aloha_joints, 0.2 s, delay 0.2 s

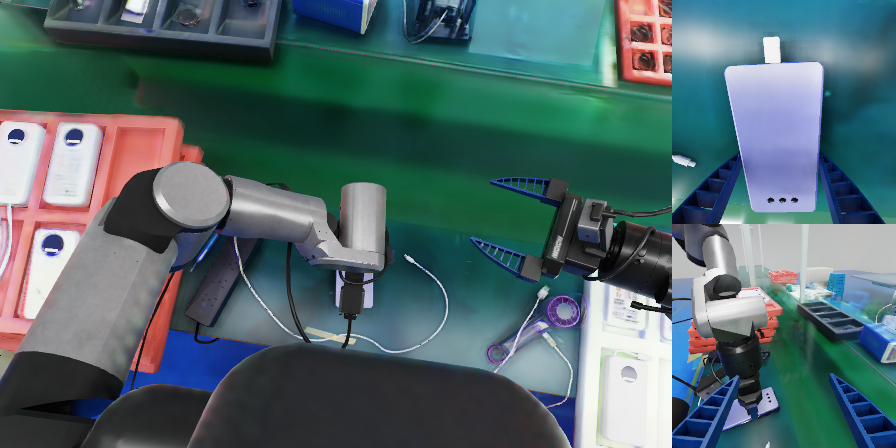R joints -26 -79 53 -83 1 -63 -38, 350 -200 290, 25 95 -17, 97 -25 0, 89. L joints -75 15 -99 -73 -109 -58 3, 301 -19 23, 0 1 -100, -7 100 1, 75. Camera 142 -3 948, 24 3 -97, 14 -99 0
[-1.315, 0.266, -1.731, -1.277, -1.900, -1.009, 0.046, 0.73, -0.452, -1.370, 0.926, -1.443, 0.012, -1.101, -0.670, 0.87]

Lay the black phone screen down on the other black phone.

[-1.303, 0.264, -1.724, -1.266, -1.907, -1.004, 0.060, 0.87, -0.452, -1.370, 0.926, -1.443, 0.012, -1.101, -0.670, 0.88]
